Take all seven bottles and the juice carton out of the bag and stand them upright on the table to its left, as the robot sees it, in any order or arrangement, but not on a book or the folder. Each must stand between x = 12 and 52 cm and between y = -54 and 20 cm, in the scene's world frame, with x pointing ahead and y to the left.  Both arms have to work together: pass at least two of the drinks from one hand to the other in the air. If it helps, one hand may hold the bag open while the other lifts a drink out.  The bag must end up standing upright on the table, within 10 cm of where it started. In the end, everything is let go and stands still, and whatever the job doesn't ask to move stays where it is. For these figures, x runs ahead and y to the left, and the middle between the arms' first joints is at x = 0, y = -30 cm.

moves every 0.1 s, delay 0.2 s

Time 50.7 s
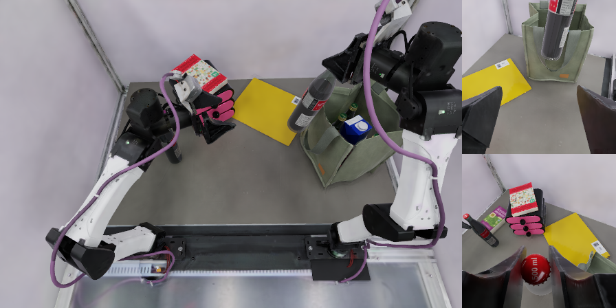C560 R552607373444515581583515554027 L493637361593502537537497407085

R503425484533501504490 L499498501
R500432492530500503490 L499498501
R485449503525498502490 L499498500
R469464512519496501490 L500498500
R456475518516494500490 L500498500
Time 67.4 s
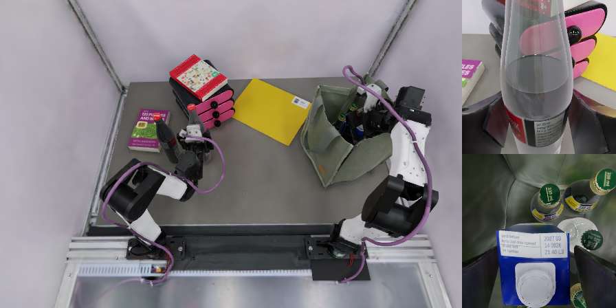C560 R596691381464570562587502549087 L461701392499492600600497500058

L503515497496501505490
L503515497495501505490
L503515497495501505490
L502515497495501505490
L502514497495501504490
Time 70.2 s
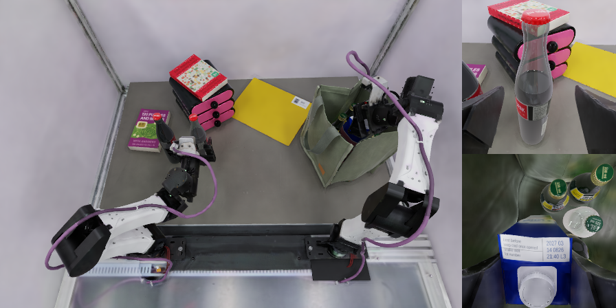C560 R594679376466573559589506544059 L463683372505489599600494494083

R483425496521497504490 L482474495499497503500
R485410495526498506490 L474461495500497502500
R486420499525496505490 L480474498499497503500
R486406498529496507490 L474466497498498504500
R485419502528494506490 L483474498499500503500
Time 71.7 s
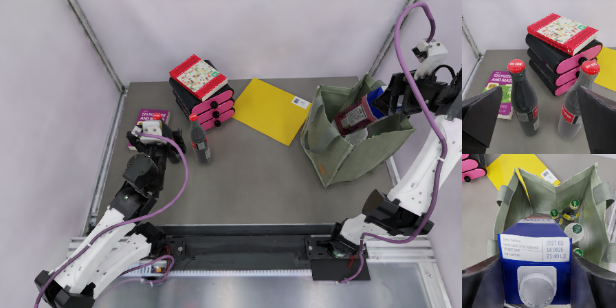C560 R595638369467551580594511532059 L443661367500496600600502500085

R482423509533489500490 L497483497503501498500
R481426508531489498490 L498485498503501498500
R482428507531488497490 L497484498503500497500
R481418508535488496490 L497483498504500497500
R482425508533488496490 L498484498504500497500
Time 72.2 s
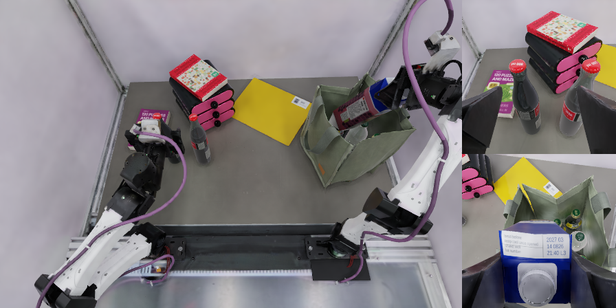C560 R595632371467544584594515529059 L442661367501498600600503499085

R482415508535489497490 L499490498503500498500
R482419506534489495490 L499496500
R482424503532488494490
R482432501530488492490
R476424501532488493490
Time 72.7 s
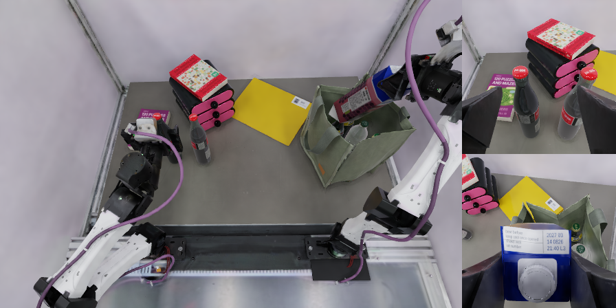C560 R594625373467535588594518529059 L441657366501495600600500499085

R477426500531489492490
R477428499531489491490
R472419499534489491490
R471422497532489491490
R472425495531489490490
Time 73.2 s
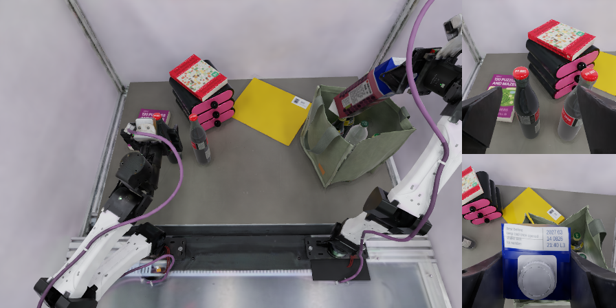C560 R594621375467529590594520528059 L441657366501494600600500499085

R476430491529490489490
R479431490529491488490
R467424491532491489490
R467427492531491489490
R470429492530491489490
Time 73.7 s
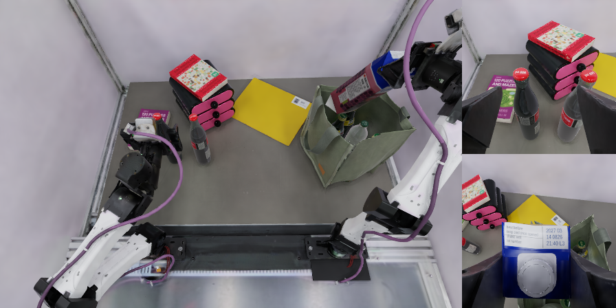C560 R592618376465525590593521530059 L441656366501494600600500499085

R478432488529493489490
R472426487531495490490
R474426487532495489490
R476426487532495489490
R480427484532495489490
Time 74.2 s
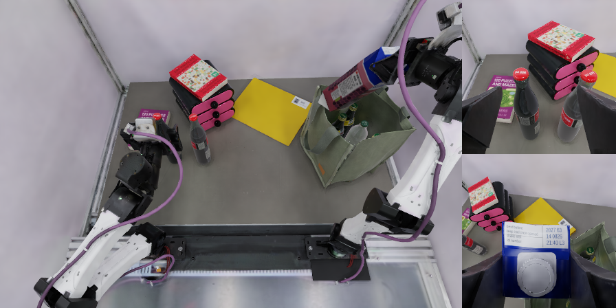C560 R585616379461523589591522534059 L441656366501494600600500499085

R485428484532496489490
R486430485531496488490
R484429487531496489490
R470430488531496489490
R457433491530495490490
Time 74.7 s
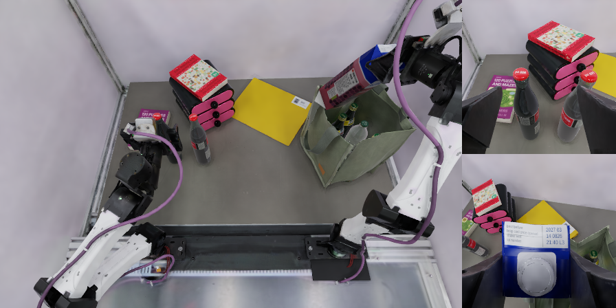C560 R583613377460521589591521536059 L441656366501494600600500499085

R449439495528496491490
R466445499525498494490
R474451505523502495490
R480455510523506495490
R474457512523507494490
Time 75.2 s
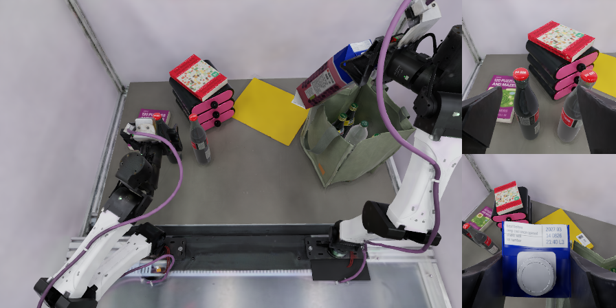C560 R563608372448516584585516549059 L441656366501494600600500499085

R478455510523505496490
R478460510522505498490
R480464513522506498490
R476467517522508499490
R481459517524506500490
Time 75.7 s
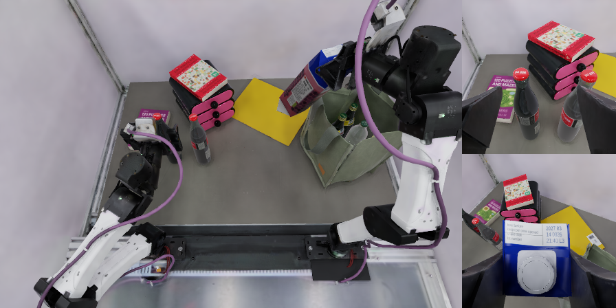C560 R550611371447522582585512551059 L441656366501494600600500499085

R481457518526506503490
R483454519528506505490
R479460522528507505490
R482453521528506507490
R480452522528505509490
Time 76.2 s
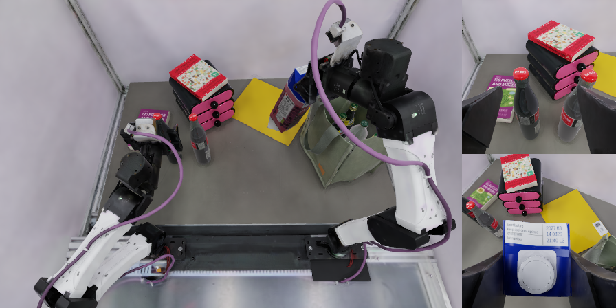C560 R539623371449534579585507552059 L441656366501494600600500499085

R480451523529505510490
R478454524529505511490
R482449522528505512490
R480451521527504513490
R479453522527505514490
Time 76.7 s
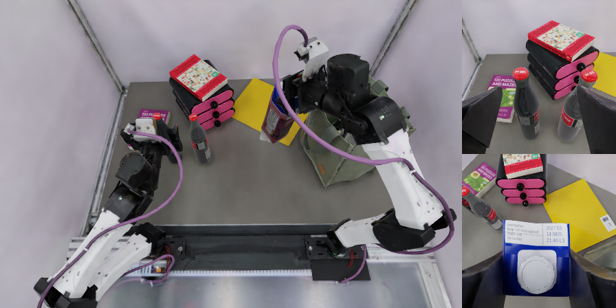C560 R530636371449540576584503555059 L441656366501494600600500499085

R474458524526505514490
R479453523526505514490
R478455523524505515490
R477457525524505515490
R473464527524506515490
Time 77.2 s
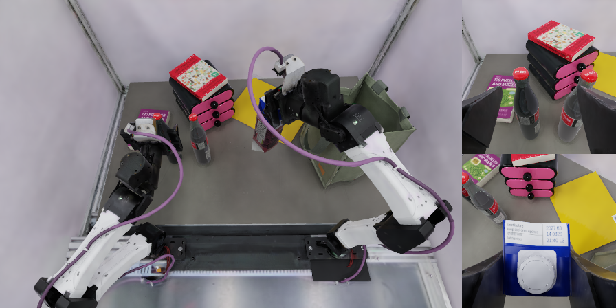C560 R522646371448544573582501558059 L441657366501494600600500499085

R477459526523505515490
R475462526522505515490
R474464527521505515490
R469471530521505515490
R472468529521505514490
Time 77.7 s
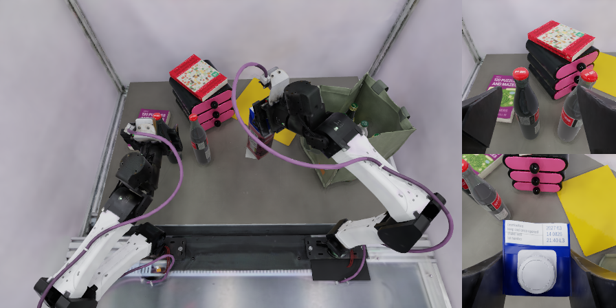C560 R516656371448547571581500559059 L441657366501494600600500499085

R470474530519505514490
R470477531519505513490
R468481532519505514490
R471474531519506514490
R471477530519506514490
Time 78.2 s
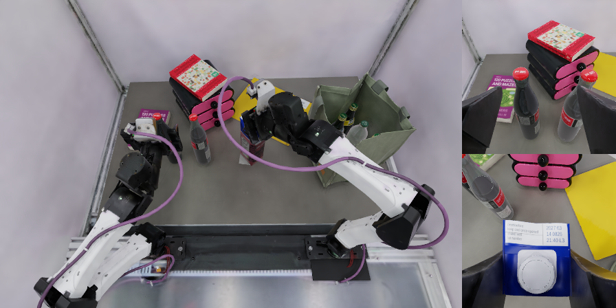C560 R509667371447549569580500561059 L441657366501494600600500499085

R471478530519505514490
R470483531519505515490
R473476531519506514490
R474479531519506514490
R476477530519506514490
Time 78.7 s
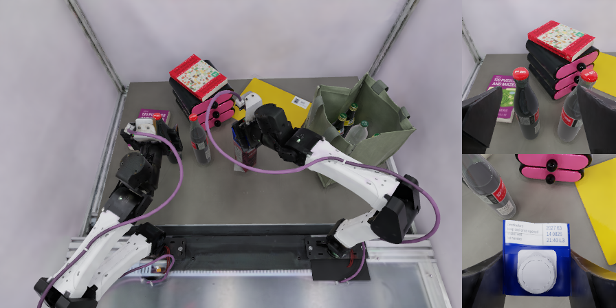C560 R503680372447552567579500562059 L441657366501494600600500499085

R478475530520506515490
R479473530519506515490
R480469529519506515490
R482468528519506514490
R484472526518505513490
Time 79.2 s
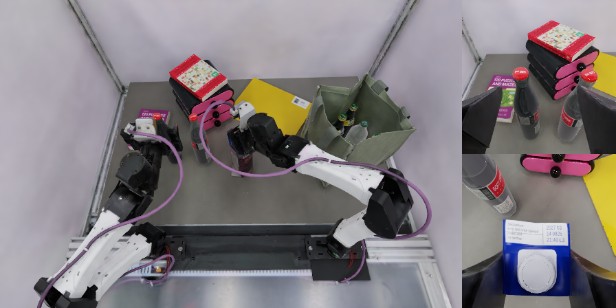C560 R499690373447552567578500562059 L441657366501494600600500499085

R485474524517505512490
R486477523516505511490
R487480522514505510490
R487484521513505509490
R488487520513504508490
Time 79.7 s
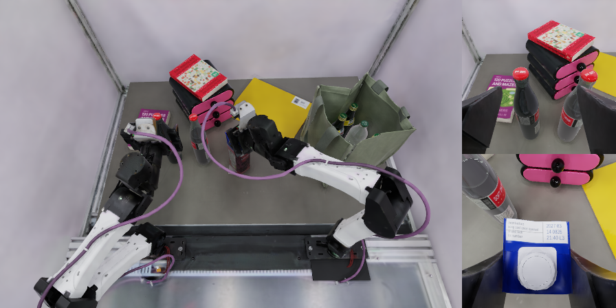C560 R498690374446547570579501561059 L441657366501494600600500499085

R488487519512504508490
R489486518512504507490
R490487517511504506490
R490487517510504506490
R490487517510504506490
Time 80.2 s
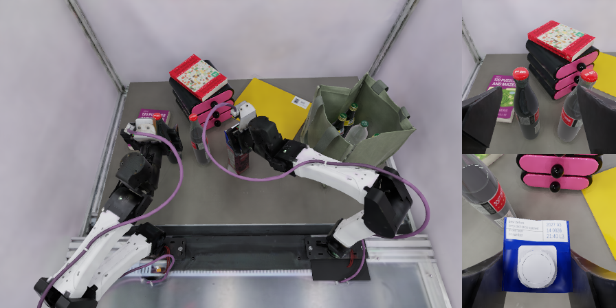C560 R497690375445544571579501561059 L441657366501494600600500499085

R490487517510504506490
R491487516510504506490
R493487513509503505490
R496487510507502504490
R497487508506501504490
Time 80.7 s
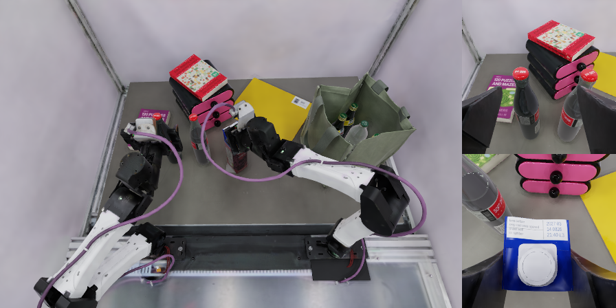C560 R495690377446540574581501559059 L441657366501494600600500499085

R498488506505501503490
R499488505504500503490
R499488504504500502490
R499488504504500502490
R499488504503500502529
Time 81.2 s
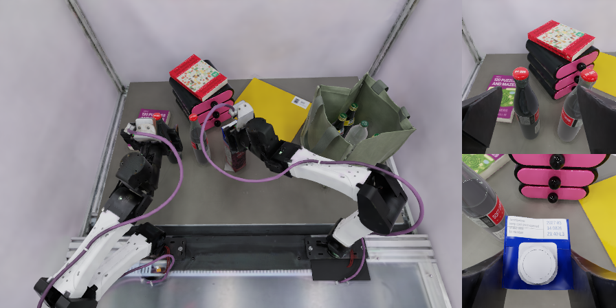C560 R494690378446538575581500558059 L441657366501494600600500499085

R499488504503500502529
R499489503503500502527
R502505496497499498500
R506524491492499494500
R506532491490499492500
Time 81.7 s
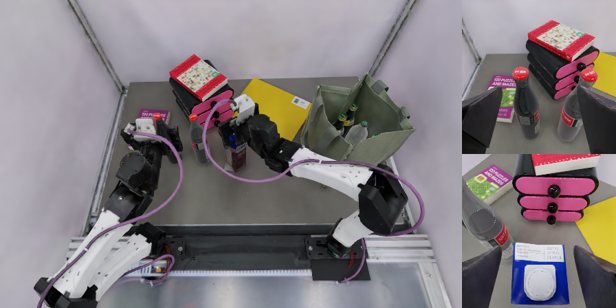C560 R492679382444524579582501558086 L441657366501494600600500499085

R506533490490499491500
R508521487490499491500
R510508484490499491500
R521488481490500492500
R529464479491501494500
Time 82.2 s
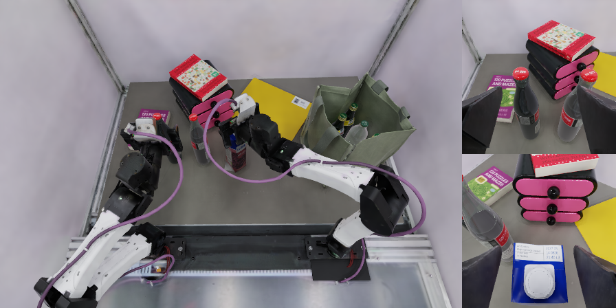C560 R493680381444526579582500558086 L441657366501494600600500499085

R545457481491502495500
R559463484489503493500
R563486489487504490500
R558504491484503488500
R549514490483501488500
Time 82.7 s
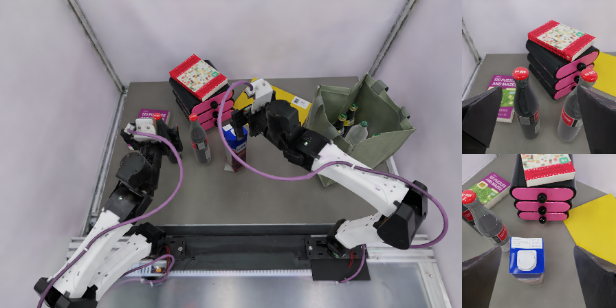C560 R506660377447527580584501555086 L441657366501494600600500499085

R533519489485498489500
R535515490486498490466
R537509489488498491466
R545503491488499492476
R536503490490499494500
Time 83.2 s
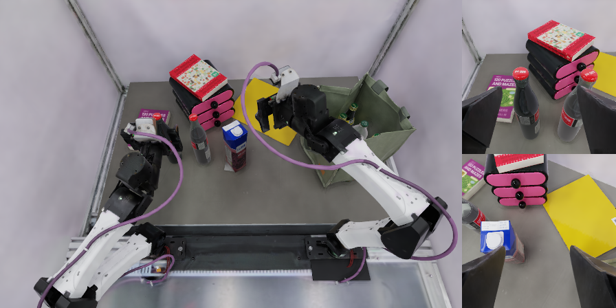C560 R522657378454538580587501550066 L441657366501494600600500499085

R535504489490498494500
R535507489488497494500
R541507491487498493500
R534507492488498494500
R531511491488497494500
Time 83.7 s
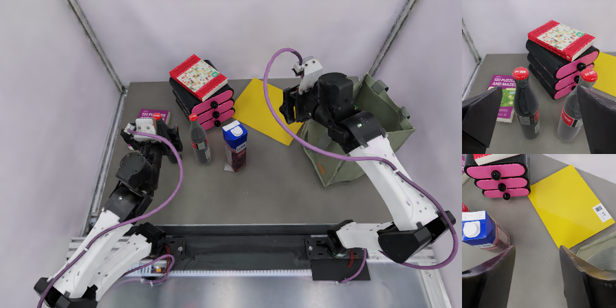C560 R538653379459543580589500546053 L441657366501494600600500499085

R531517491486496494500
R538517493484498494500
R531516494486498495500
R528517492485497496500
R529520492485496497500
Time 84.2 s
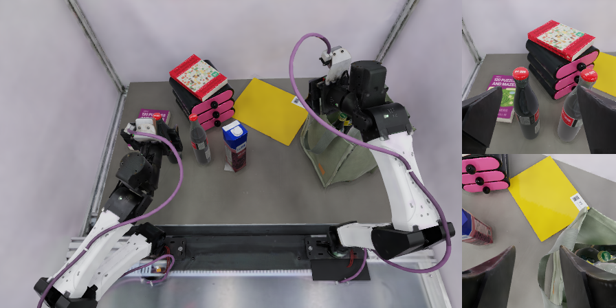C560 R557648381466548581592498540053 L441657366501494600600500499085

R537518493484497497500
R529518493486498498500
R525523492485497498500
R526528492484497499500
R533529494484498499500
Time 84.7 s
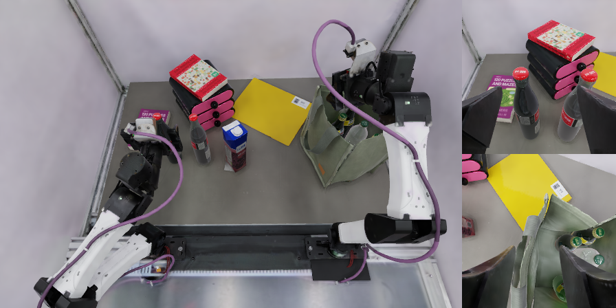C560 R570648383471554579593497537053 L441657366501494600600500499085

R527526494486499500500
R520534493486498501500
R515539493486498501500
R519546495486499501500
R520557497484501501500
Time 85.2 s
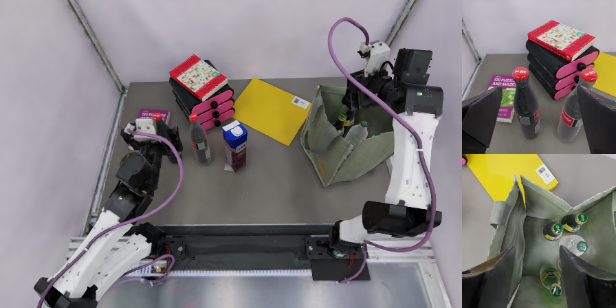C560 R582653384475560576594496534053 L441657366501494600600500499085

R516560500485501502500
R510553502488500502500
R509547502490501502500
R508541502492501501500
R508538501492501501500
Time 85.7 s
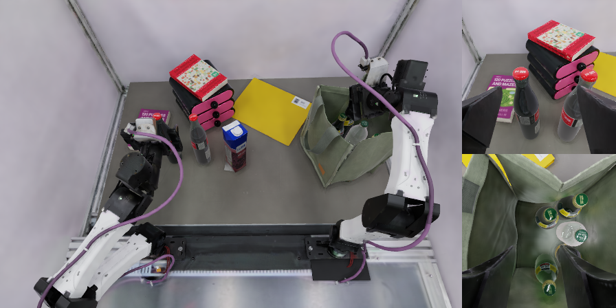C560 R589668384479569569595499531053 L441657366501494600600500499085

R507534500492501501500
R507530499493502501500
R506529498493502501500
R504530496492501501500
R504527495492501501500
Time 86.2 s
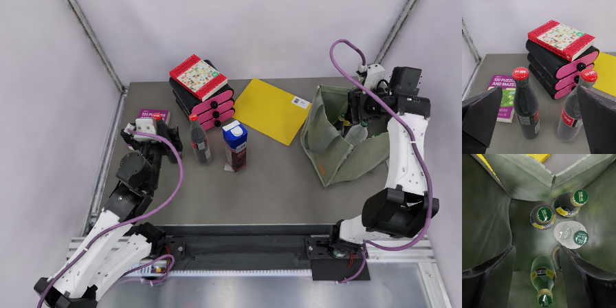C560 R592676386480570569596499529053 L441657366501494600600500499085

R503525495492501501500
R503526495492501502500
R503527494491501502500
R502525493491501502500
R502522493492501502500
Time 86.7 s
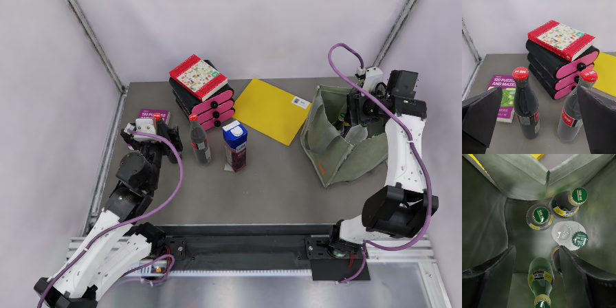C560 R593679386482571568596498528053 L441657366501494600600500499085

R501520493492501502500
R500520492492500502500
R500519492492500503500
R499519492492500503500
R499518492492500503500
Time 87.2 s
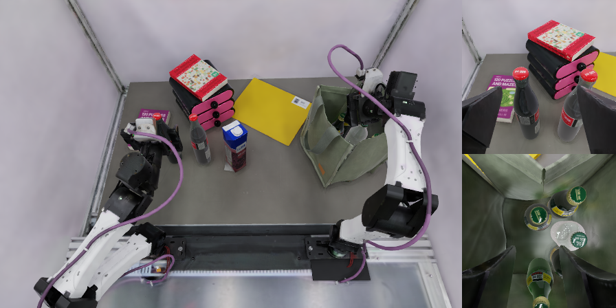C560 R594680387483571568596497527053 L441657366501494600600500499085

R498514493493500502500
R497508493495499502500
R497504494497499501500
R498501496
R499500498
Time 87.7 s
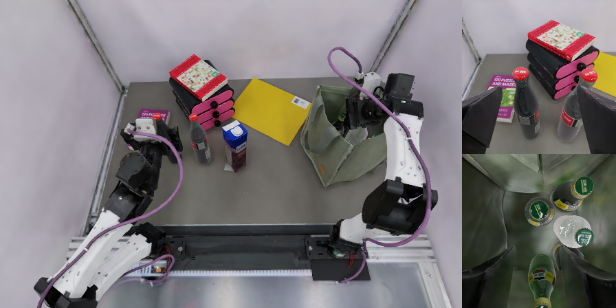C560 R594685385482575564596501527053 L441657366501494600600500499085

hold
R499498500
R499498501
R499498501
R499498501
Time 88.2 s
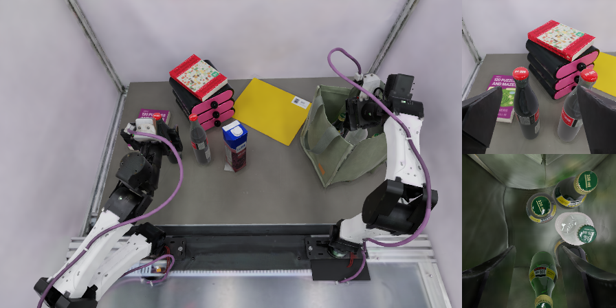C560 R594685385481576563596501527053 L441657366501494600600500499085

R499498501
R499498501
R499498501
R499498501
R500498501
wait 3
R500504507
R499510513
R498519522
R497526528
R497524524
R496521523
R498516521
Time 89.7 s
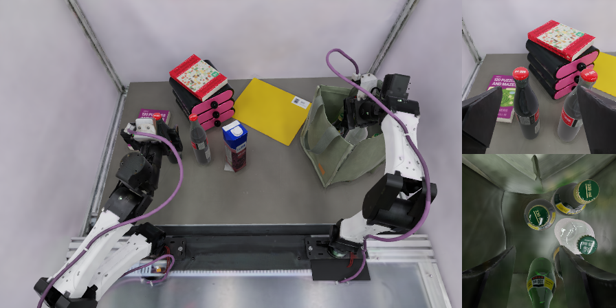C560 R593690389480576562596502529053 L441657366501494600600500499085

R498515521
R498517518
R499516516
R499514514
R500512513
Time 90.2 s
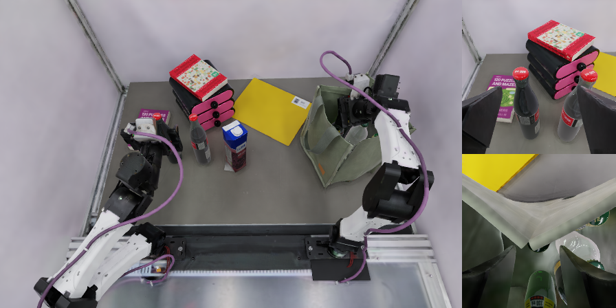C560 R592695394479575563595502530053 L441657366501494600600500499085

R499512512
R499513511
R499513510
R500512508
R500510506
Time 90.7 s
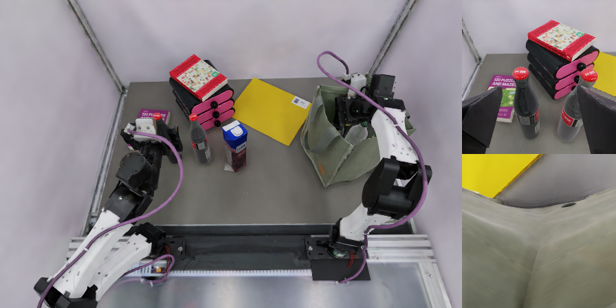C560 R591697397479575563596502530053 L441657366501494600600500499085

R501508505
R500507505
R500506504
R500507504
R500506503
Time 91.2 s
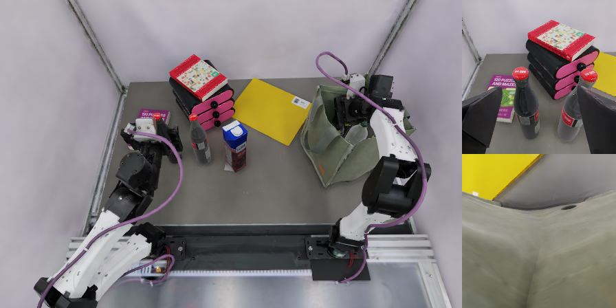C560 R591698398479575563596502529053 L441657366501494600600500499085

R501505502
R501503500
R501502500
hold
hold
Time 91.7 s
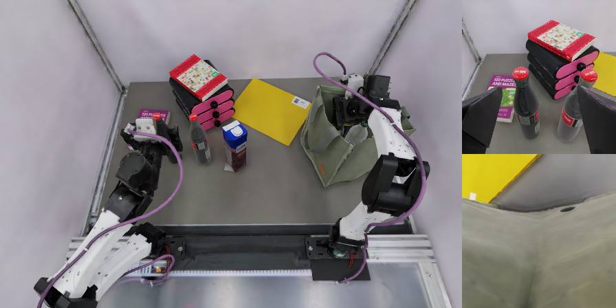C560 R591700399481575564596501527053 L441657366501494600600500499085

hold
R500501499499499500460
R500500499499499500460
R500500499499499500460
R501500498499499500473
